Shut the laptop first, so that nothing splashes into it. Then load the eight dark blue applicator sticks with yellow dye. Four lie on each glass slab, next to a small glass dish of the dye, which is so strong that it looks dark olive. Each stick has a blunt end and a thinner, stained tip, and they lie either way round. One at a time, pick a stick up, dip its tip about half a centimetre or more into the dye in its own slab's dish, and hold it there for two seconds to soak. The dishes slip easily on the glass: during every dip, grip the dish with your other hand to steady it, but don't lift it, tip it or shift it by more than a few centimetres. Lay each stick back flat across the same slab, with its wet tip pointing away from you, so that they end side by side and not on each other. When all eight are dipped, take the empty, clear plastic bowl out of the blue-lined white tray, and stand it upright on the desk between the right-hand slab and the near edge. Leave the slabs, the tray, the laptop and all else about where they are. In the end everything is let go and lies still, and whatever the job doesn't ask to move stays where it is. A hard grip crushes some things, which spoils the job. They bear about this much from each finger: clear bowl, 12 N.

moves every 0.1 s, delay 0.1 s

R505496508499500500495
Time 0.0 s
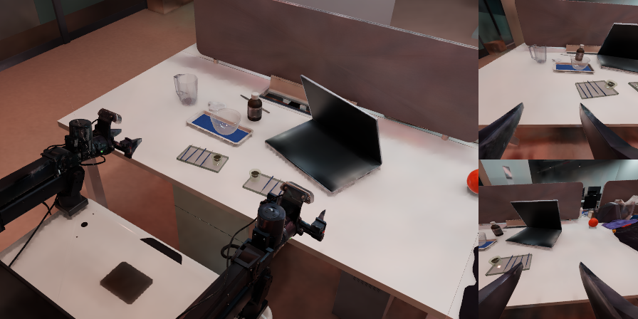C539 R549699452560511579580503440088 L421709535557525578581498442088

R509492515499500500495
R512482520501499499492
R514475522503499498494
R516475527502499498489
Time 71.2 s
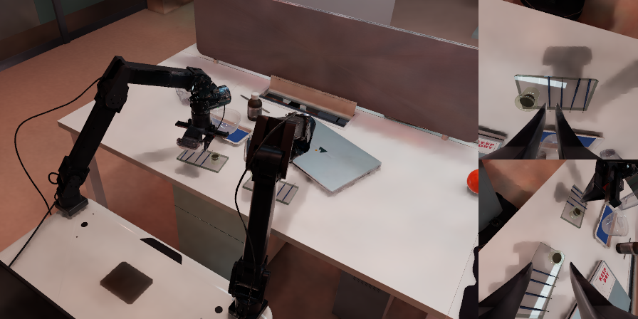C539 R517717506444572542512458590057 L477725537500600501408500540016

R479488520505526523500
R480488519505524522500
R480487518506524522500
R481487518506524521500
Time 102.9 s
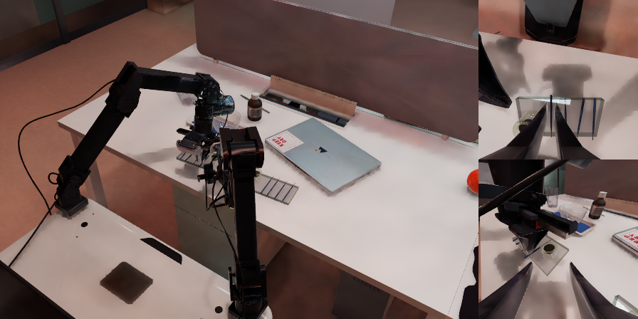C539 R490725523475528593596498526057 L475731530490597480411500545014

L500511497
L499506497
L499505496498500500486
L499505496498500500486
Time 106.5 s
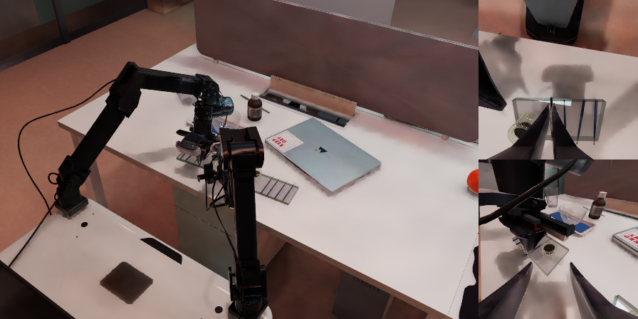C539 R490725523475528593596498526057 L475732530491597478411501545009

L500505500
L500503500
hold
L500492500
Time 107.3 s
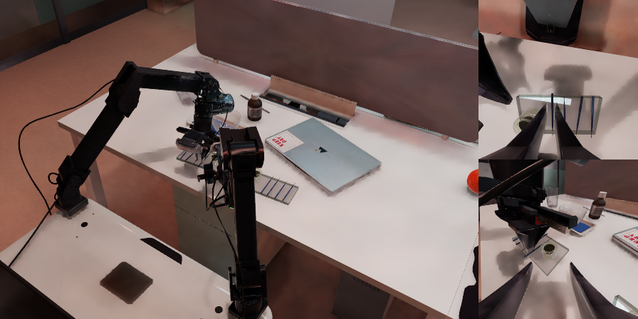C539 R490725523475528593596498526057 L475729531491598481411501545014

L504496509509499496500
L504498509508499496500
L504500508508500496500
L505500509509500495500
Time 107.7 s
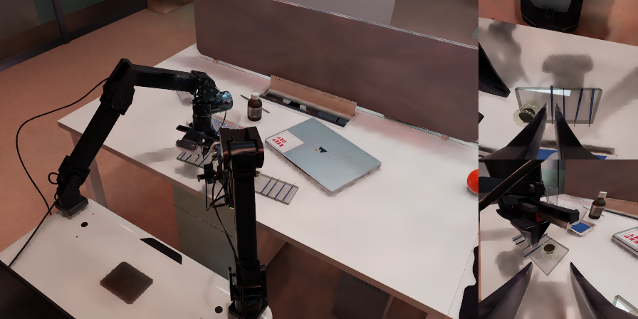C539 R490725523475528593596498526057 L476729533496600491411500545014

L505499510509500495500
L504498509507499496500
L503497506504499498500
L501497503
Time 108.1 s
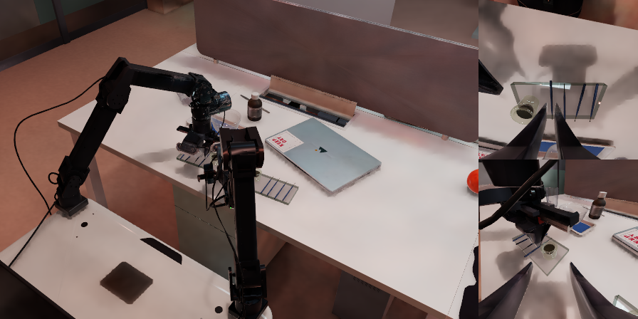C539 R490725523475528593596498526057 L478730536500600499411500545014

L501497502
L501497502
L501497502
L501497502
L501497501
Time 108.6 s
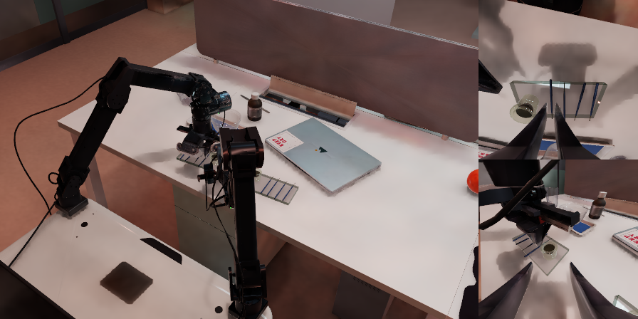C539 R490725523475528593596498526057 L478729536500600500411500545014

hold
hold
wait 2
L501501501493501503500
L502502502486501507500
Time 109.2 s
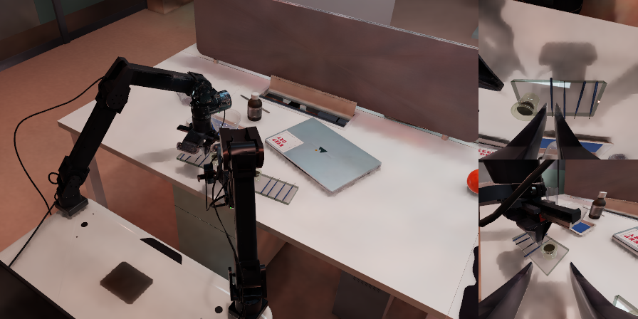C539 R490725523475528593596498526057 L478729536501600501411500545014

L499507499481501510500
L494508497480501511500
L494504495487501507500
L494502493493501504500
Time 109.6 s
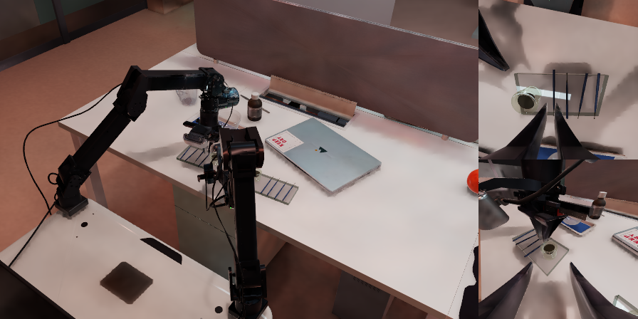C539 R490725523475528593596498526057 L480729539492598483410500545014

L497506494496501502500
L499513495497501501500
L499516496
L500516497
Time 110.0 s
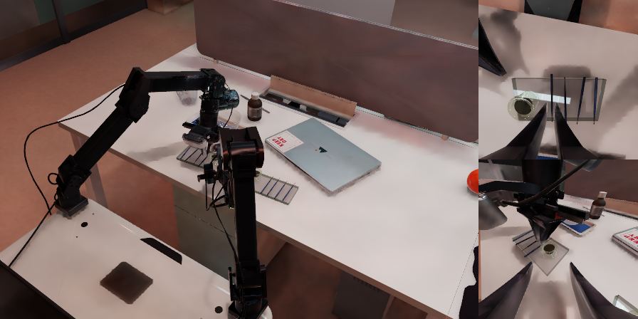C539 R490725523475528593596498526057 L479731538490597480411500545014

L500512497
L499508497
L499506497498500500486
L499506497498500500486
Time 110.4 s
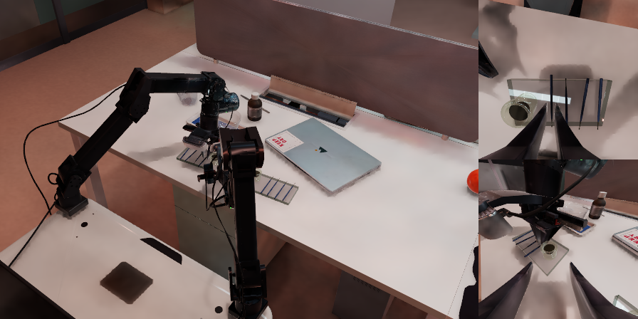C539 R490725523475528593596498526057 L479733538490597480411500545009

L500506497
L499505498
L499505498
L499505498
L499505498
L499505498
L499496498
L499488498
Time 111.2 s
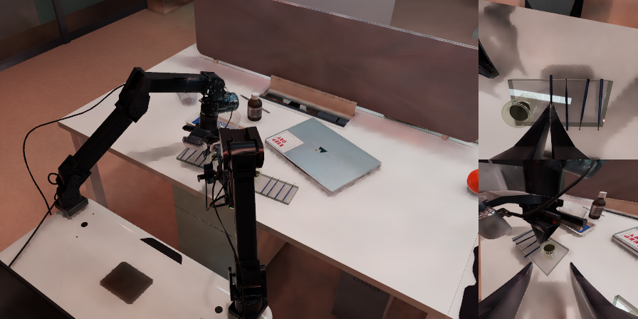C539 R490725523475528593596498526057 L479733538491597479411501545002

L499480498
L499474498
L498483498
L497492497
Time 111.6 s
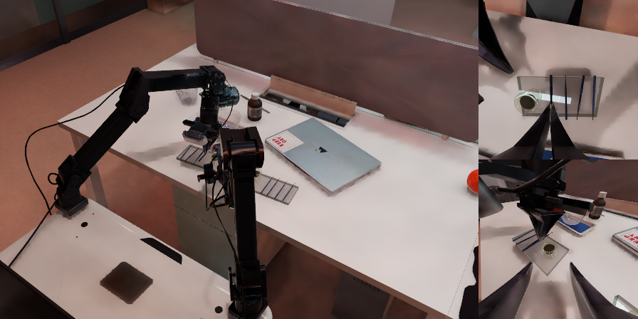C539 R490725523475528593596498526057 L479727538490597479411501545003

L498497498
L499497498
L499497499
L500497499
L500497499
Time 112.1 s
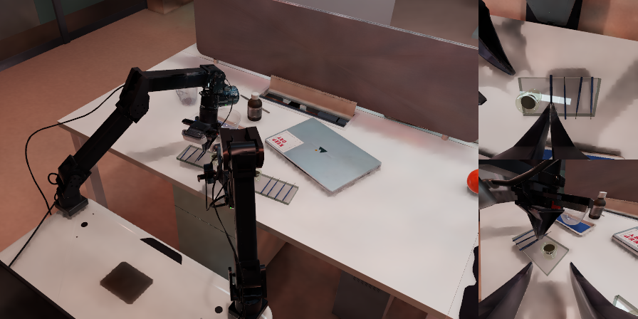C539 R490725523475528593596498526057 L479726538490597478411501545003

hold
hold
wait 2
L501509502
L502518503
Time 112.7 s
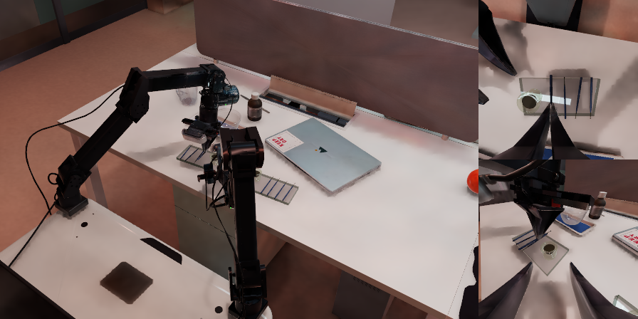C539 R490725523475528593596498526057 L479726537490597478411501545003

L501521503
L501519502
L501511502
L501505502
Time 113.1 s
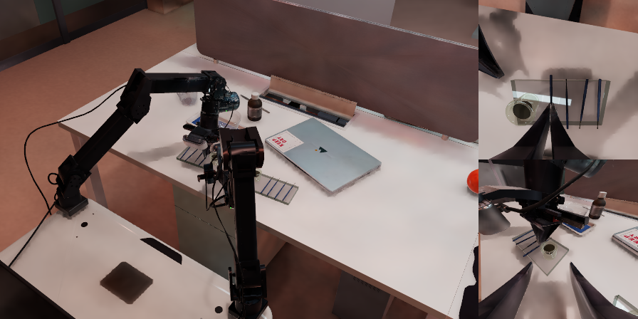C539 R490725523475528593596498526057 L479732538489597478411501545003

L500502502500499500514
L500502502500499500512
L499502501500499500508
hold
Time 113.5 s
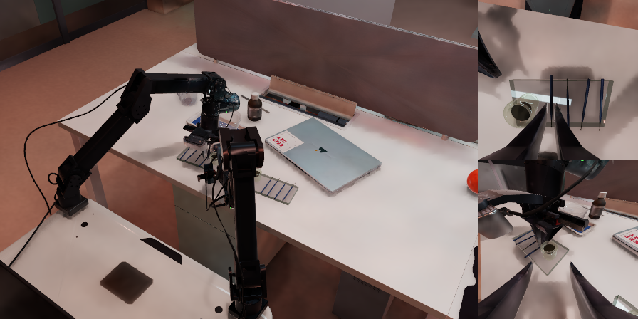C539 R490725523475528593596498526057 L479733538490597478411501545013

hold
hold
L500489501
L500476500502500500500
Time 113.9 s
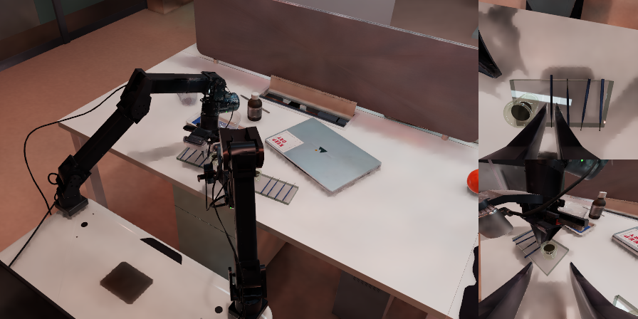C539 R490725523475528593596498526057 L480733538490597478411501545013

L497480497507500497500
L495491496513500495500
L502496499511500494500
L505499502511500494500
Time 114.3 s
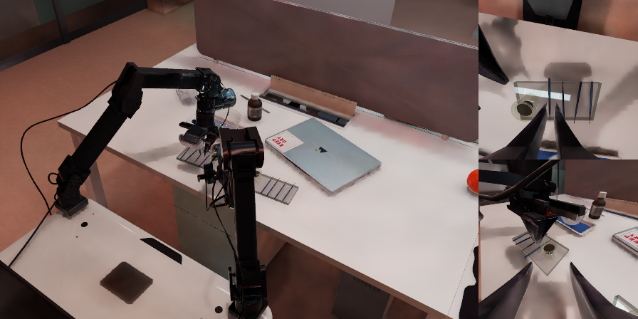C539 R490725523475528593596498526057 L478728536493599486411500546014

L501502500512500494500
L500501501514499493500
L504498501510500494500
L505496504505499497500
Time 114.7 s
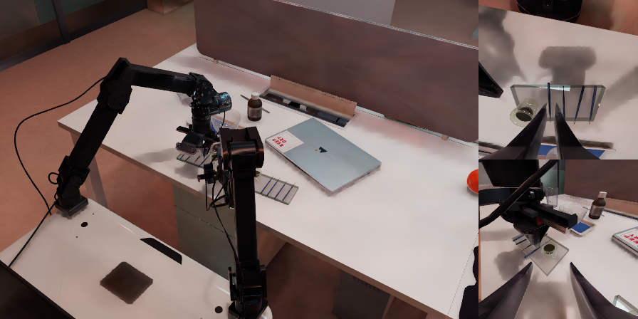C539 R490725523475528593596498526057 L477730535499600498411500546014

L502497504
L501497503
L501497502
L500497502
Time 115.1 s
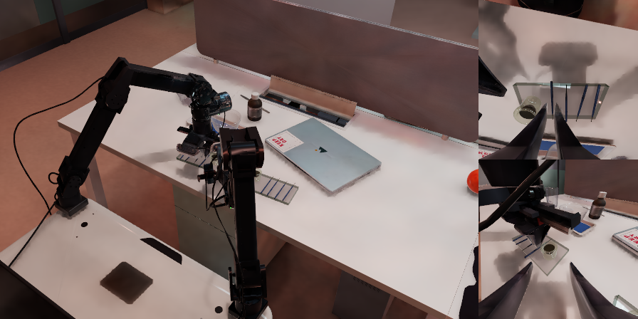C539 R490725523475528593596498526057 L478729535501600500411501546014

L500498502
hold
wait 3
L497500492493501503500
L493501485486501507500
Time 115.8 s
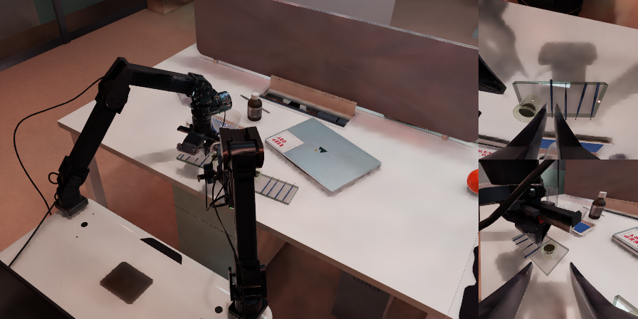C539 R490725523475528593596498526057 L478729535500600501411500545014

L490505479481501509500
L488507478480501510500
L492504484487501506500
L496502491494501503500
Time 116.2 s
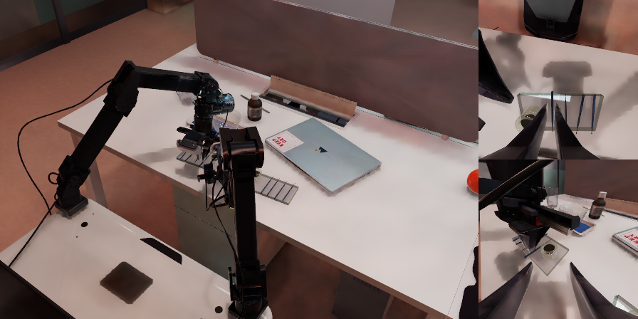C539 R490725523475528593596498526057 L476729530491598482411500545014

L499506496
L500511496
L500515496
L501516496
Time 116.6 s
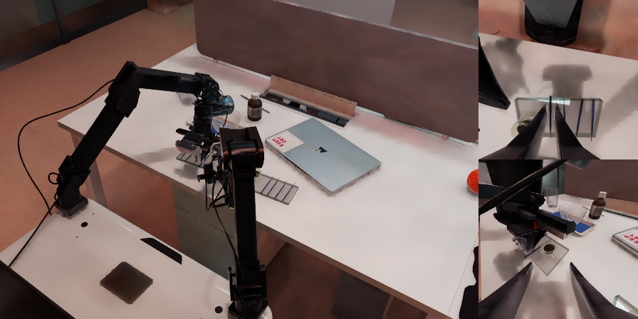C539 R490725523475528593596498526057 L475731530490597480411500545014

L501511497
L500506497
L500505497498501500487
L500505497498501500486
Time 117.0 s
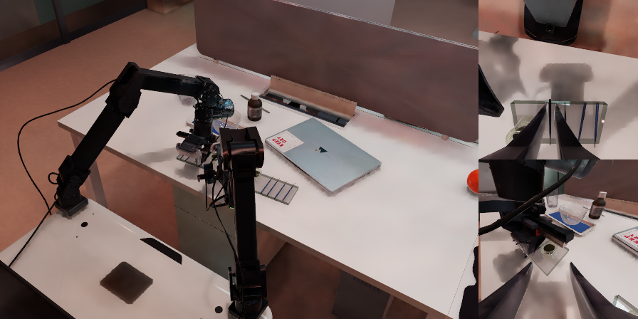C539 R490725523475528593596498526057 L475733530490597480411500545009

L500505497
L499505497
L499505497
L500504498
L500504497
L499504497
L499496498
L500487498
L499479497
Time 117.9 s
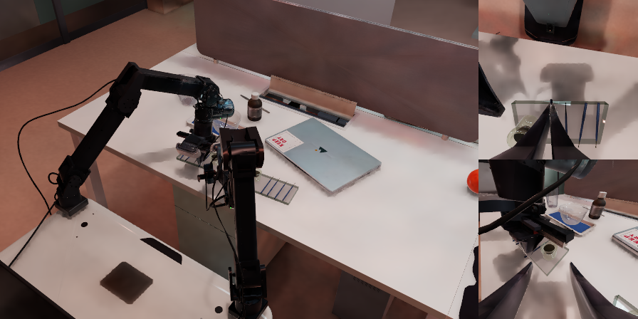C539 R490725523475528593596498526057 L475733529490597479411500546002

L500473498
L500480499
L499487499
L499492499
